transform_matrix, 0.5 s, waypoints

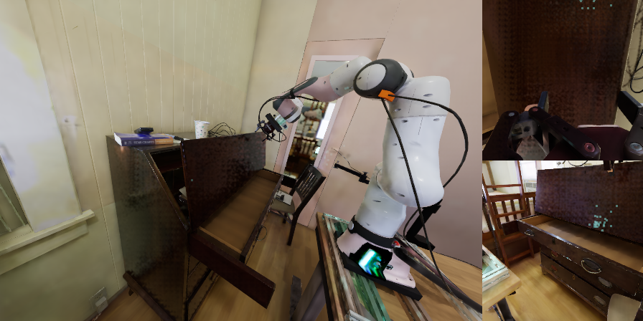R 601 -407 307, 62 -5 -79, 79 -3 62, 87. Camera 348 584 438, 32 -89 -32, -91 -39 16
matrix: 0.053 0.786 0.615 0.601 0.998 -0.026 -0.053 -0.407 -0.026 0.617 -0.786 0.307; gripper: 0.087

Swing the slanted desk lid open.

matrix: 0.046 0.790 0.612 0.530 0.999 -0.035 -0.030 -0.402 -0.002 0.613 -0.790 0.274; gripper: 0.086
